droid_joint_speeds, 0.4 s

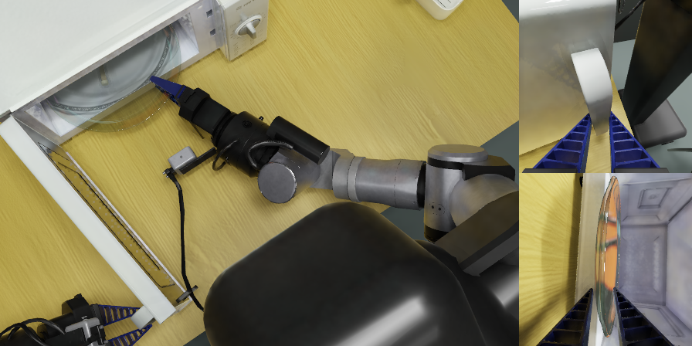R joints -24 -21 50 -71 -87 -27 125, 503 -40 57, 89 41 -19, 17 8 98, 28. L joints -32 89 -67 -109 -30 -50 33, 182 173 136, -20 -83 -52, -97 24 -1, 23. Camera 131 0 1116, 14 -9 -99, -56 -83 0

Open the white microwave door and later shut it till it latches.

[0.15, -0.08, -0.02, -0.21, -0.05, 0.00, -0.12, 0.73, 0.00, 0.00, 0.00, 0.00, 0.00, 0.00, 0.00, 1.00]
